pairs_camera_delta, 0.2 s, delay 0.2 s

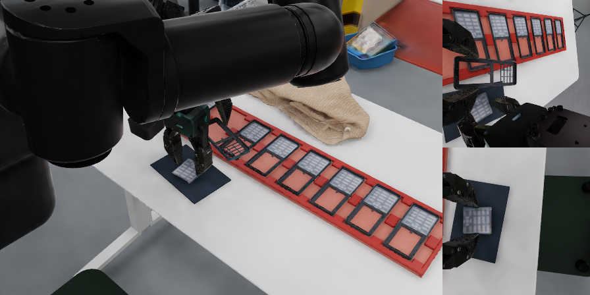R -67 42 1068, 0 74 67, -80 -40 45, 47. L -15 -40 1090, 39 92 3, -84 37 -41, 54. Camera 763, 0 -74 -67

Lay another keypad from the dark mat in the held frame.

R: position x=+14 y=-34 z=-27 rotation rx=-0.2 ry=-7.6 rz=-6.7 grip=-5 | L: position x=+0 y=+0 z=+0 rotation rx=+0.0 ry=+0.0 rz=-0.1 grip=-13
